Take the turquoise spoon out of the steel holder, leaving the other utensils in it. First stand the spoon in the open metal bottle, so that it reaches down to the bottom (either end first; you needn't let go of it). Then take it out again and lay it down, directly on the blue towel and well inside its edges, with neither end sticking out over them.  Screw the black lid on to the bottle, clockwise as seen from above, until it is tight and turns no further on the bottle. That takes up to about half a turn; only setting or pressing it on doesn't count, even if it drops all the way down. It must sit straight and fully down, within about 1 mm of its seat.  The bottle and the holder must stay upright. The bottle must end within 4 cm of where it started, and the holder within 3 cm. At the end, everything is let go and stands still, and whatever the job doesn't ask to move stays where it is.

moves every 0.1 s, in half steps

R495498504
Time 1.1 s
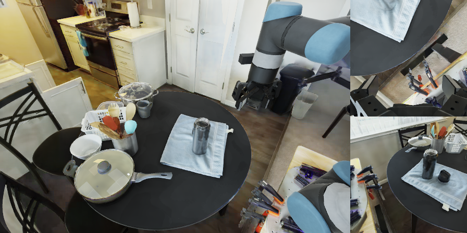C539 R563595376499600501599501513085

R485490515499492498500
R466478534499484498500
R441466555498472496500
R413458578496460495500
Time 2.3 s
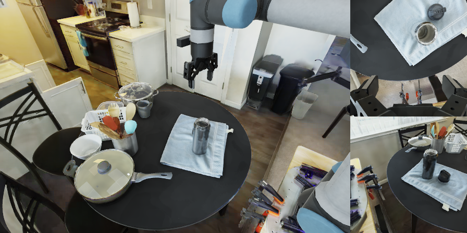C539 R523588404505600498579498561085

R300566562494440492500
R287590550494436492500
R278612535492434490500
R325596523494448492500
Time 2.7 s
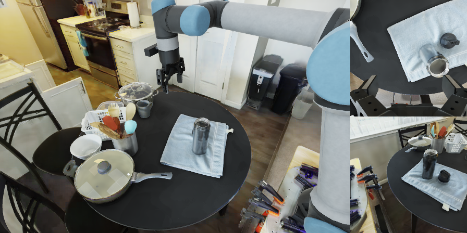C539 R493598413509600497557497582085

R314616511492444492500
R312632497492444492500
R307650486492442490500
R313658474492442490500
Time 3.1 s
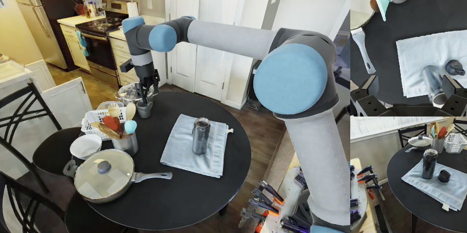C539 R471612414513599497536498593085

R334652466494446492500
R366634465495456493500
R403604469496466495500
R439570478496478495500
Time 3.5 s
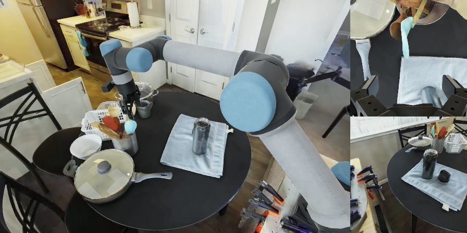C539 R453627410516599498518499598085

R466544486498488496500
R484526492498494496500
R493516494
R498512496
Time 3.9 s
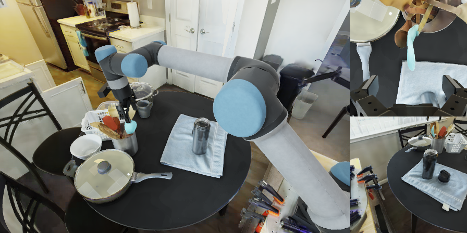C539 R450631409517599498514500599085

R501508497
R501508497
R502504499
hold
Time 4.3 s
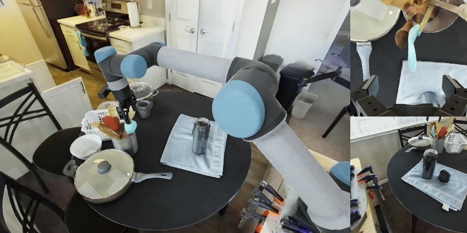C539 R450632409518598498514500599085

hold
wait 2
R494510502501500502490
R489520505499502503490
R483530505499502503490
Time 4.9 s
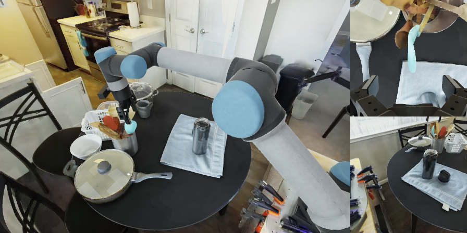C539 R450632409517598498514500599081

R481538506
R477542507
R477544507498504501500
R475544508
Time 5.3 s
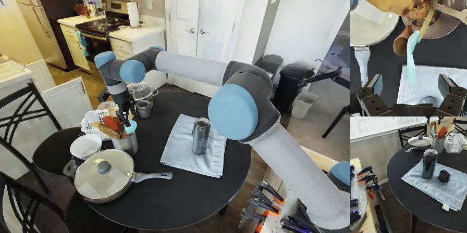C539 R448637410517598497514500599075

R481534506
R484534503500502500483
R487536501500502500483
R489542500501502502483
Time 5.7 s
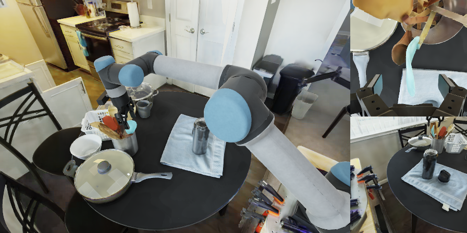C539 R445641410517598496515501599069

R489546500
R491548499501502502495
R493546499
R495544498
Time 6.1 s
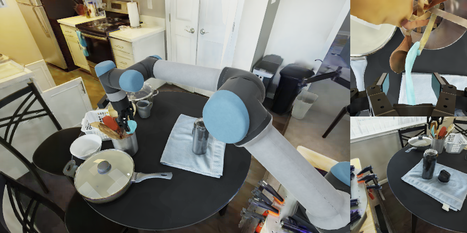C539 R444646411517599497516500599058

R497532499498500501460
R497522499498500501460
R499514498498500501460
R499510498
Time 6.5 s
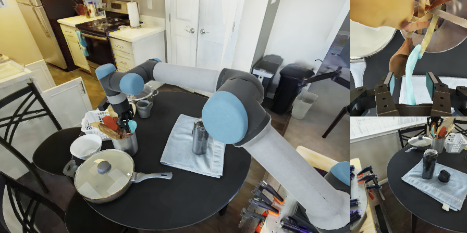C539 R444649410516599497516501599037

R500508500499500498460
R500506500499500498470
R500504500500500500483
R500502500500500500483
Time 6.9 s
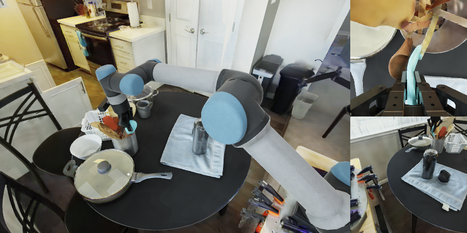C539 R444650410517599496516501599009

R500500500500500500491
R502500499500500500491
R502500499500500500491
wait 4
R507486495
R511476489
R530440472
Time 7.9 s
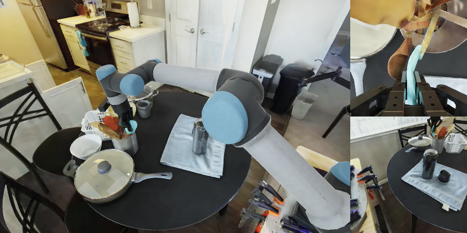C539 R445650410517599496515501599009

R548406458
R561378444
R571358436
R575348431
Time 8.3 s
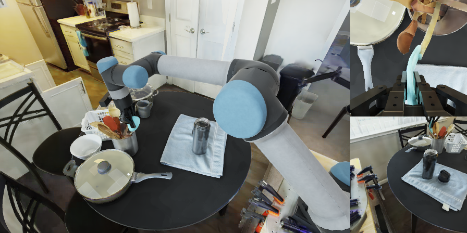C539 R451638405517598496515501599009

R559380445
R561378444
R561374444
R566362440
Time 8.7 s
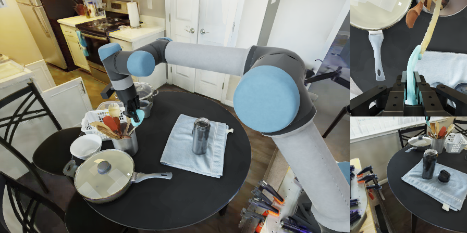C539 R458624398517598496515501599009

R564346441
R550376453
R545370457
R540362461
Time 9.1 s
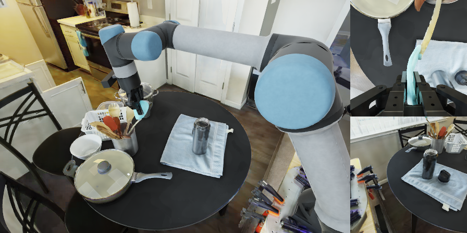C539 R464610393517598496515501599009

R538344462
R530370472
R520402481
R512438486
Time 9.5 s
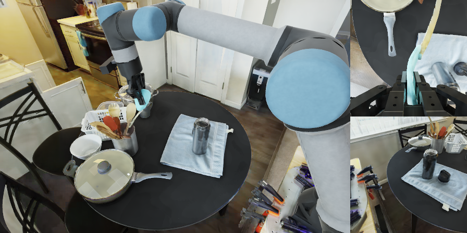C539 R468595389517598496515501599009

R508462492
R504474494
R502480495
R501484497
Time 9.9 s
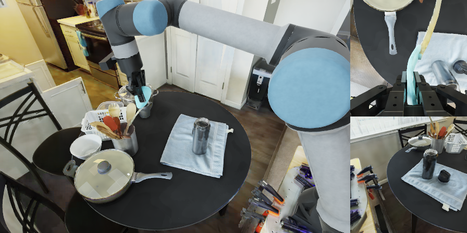C539 R469592388517598496515501599009

R499490498
R500496500
hold
hold
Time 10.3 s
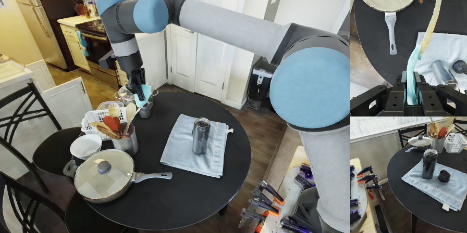C539 R469590388517599496516501599009

R498504501
R498504501
R500504500
R500504500
R500504500
R500504500
R500504500
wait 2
R506502504501498497491
R524502516501490493491
R551500533503478486491
R584498551505464476491
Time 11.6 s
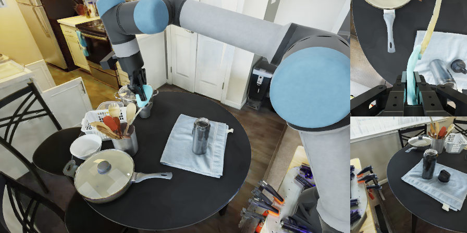C539 R471591390519598498512500599009

R621492571504450468491
R651484586504438459491
R675476596501428452491
R692466600496422445491
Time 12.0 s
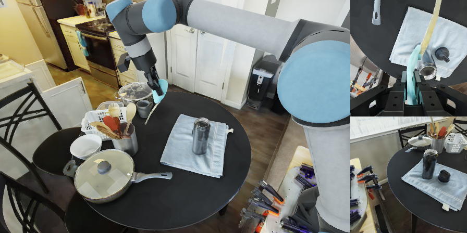C539 R487591399534594506488498599009

R699458601490418439491
R699452596484418437491
R691448589479422435491
R677446580476428438491
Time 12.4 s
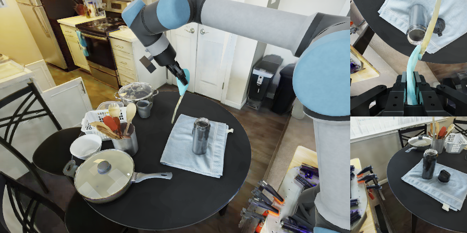C539 R510586410553583516457511590009

R656448567476436443491
R629454554477448451491
R596464538483462464491
R563474526490476476491
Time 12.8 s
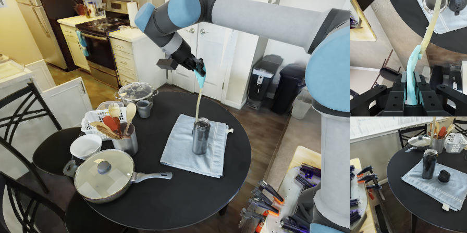C539 R526582417565573522442529576009

R539482514494486485491
R521486509497492493491
R512490504
R507492501
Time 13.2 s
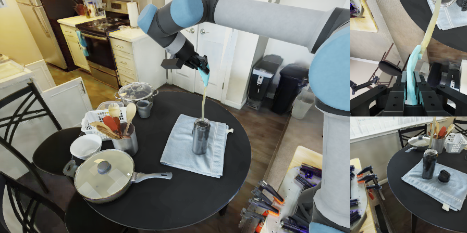C539 R529580419567570524440533572009

R507492501
R504494500
R504494500
hold
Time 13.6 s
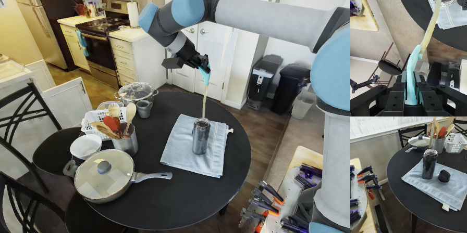C539 R530580419567570524439534572009

hold
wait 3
R494518502
R489558509
R482616514
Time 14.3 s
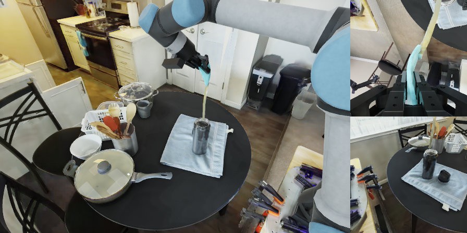C539 R530581419567570524439533572009

R479680517
R482734514
R490766506
R496714502
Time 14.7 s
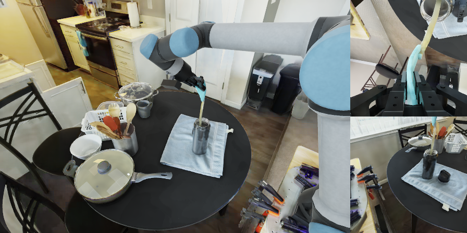C539 R527601421567570524439533572009

R506708493
R513684486
R515654485
R512610488
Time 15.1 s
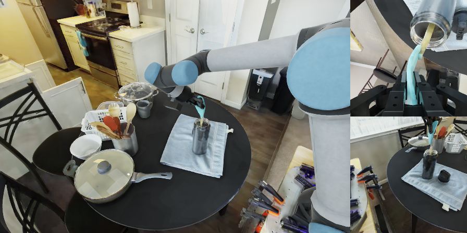C539 R529627420567570524439533572009

R508572492
R505540496
R501524497
R499514498
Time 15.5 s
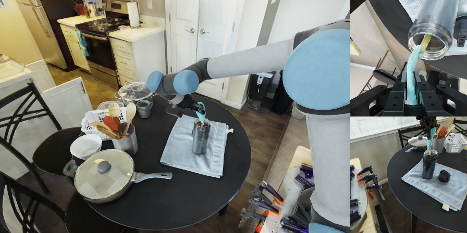C539 R529633419567570524439533572009

R499510498
R500508500
R500506500
hold
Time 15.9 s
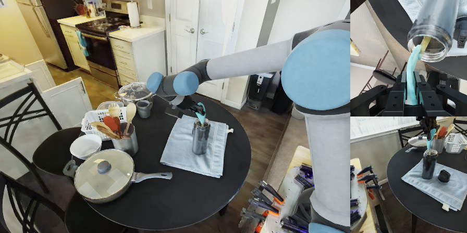C539 R529634419567570524439533572009

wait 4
R500500500
R500502500
R500504500
R500504500
R500506500
R500508500
R500508500
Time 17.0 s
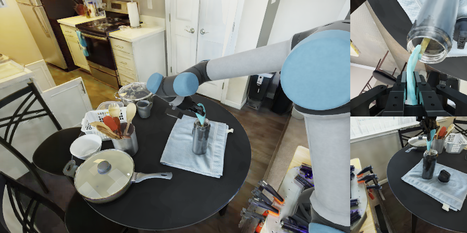C539 R529635419567570524439533572009

R500510500
R500510500
R500510500
R500510500
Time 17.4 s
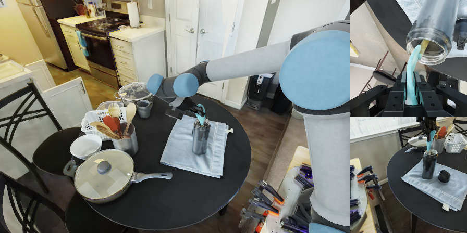C539 R529636419567570524439533572009

R500510500
R500510500
R500500500
hold
R500498500
R500496500
R500494500
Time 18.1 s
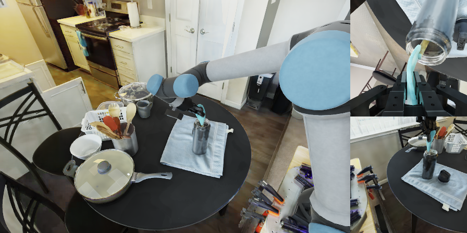C539 R529636419567570524439533572009

R500494500
R500446500
R498398501
R498350501
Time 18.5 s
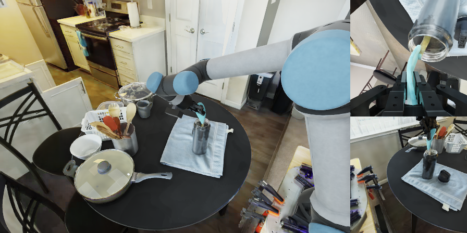C539 R529632419567570524440534572009

R498318501
R500350500
R500342500
R502334499
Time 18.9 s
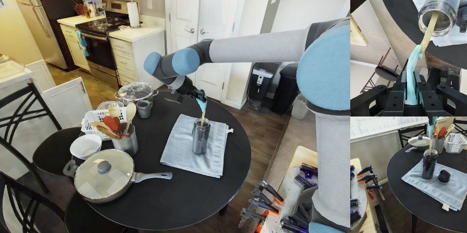C539 R529613419568570523440534572009

R500318500
R502352499
R502342499
R501352497499494507491
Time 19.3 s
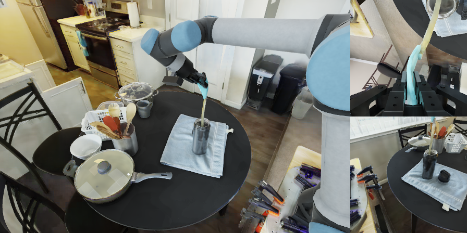C539 R529595419567570524440534572009

R499350498495490515491
R499378498487480527491
R499404498482474536491
R499430498479468543491
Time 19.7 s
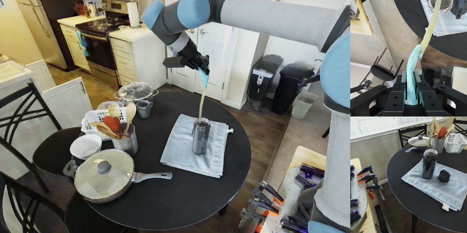C539 R529580419559577524432532566009

R497446499476464547491
R497458499475460549491
R496462500476460551491
R497470499482468540491
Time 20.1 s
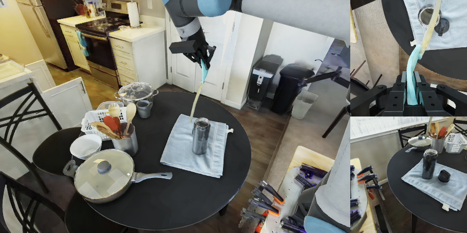C539 R529576419542588523420524554009

R498478501487478527491
R500484500494488516491
R500490500497494508491
R502492499
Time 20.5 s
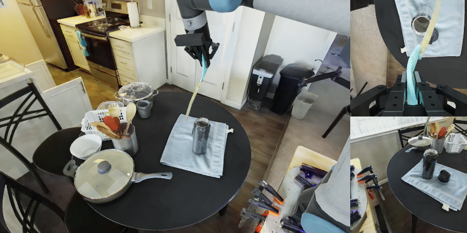C539 R528574419530593521413518546009

R502494499
R502496499
hold
hold
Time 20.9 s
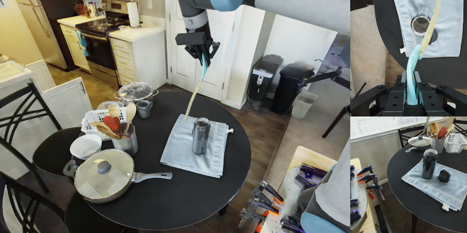C539 R528573419529593521412517545009

hold
R499506503500498500491
R493520509494496500491
R484542520486490502491
R473572533476486504491
R461604547466478506491
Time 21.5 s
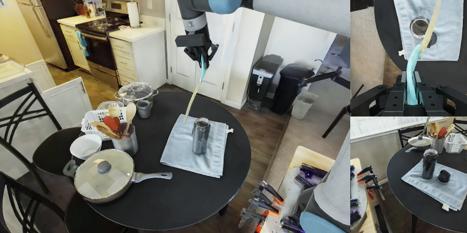C539 R527577421528594518411518541009

R452634561456472510491
R446662573447466514491
R443686582441462520491
R443706591436458529491
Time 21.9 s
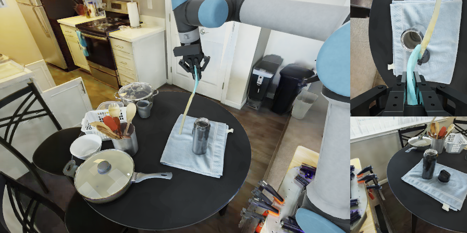C539 R521595428521598501405521525009

R443724598435456536491
R448736602434456545491
R460684580451466538491
R465690582451468544491
